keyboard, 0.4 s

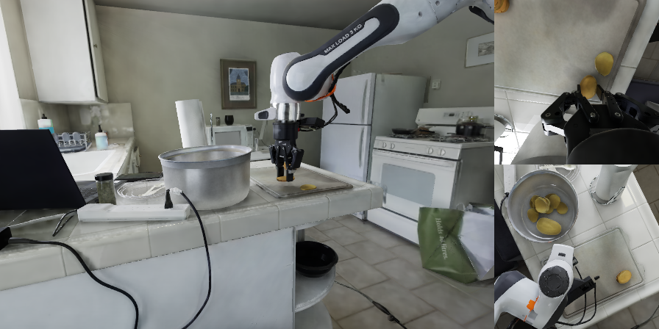R 110 199 749, 0 100 0, 49 0 -87, 42. Camera 243, -1 21 98, 100 3 0

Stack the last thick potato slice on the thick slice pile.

> w1 x9
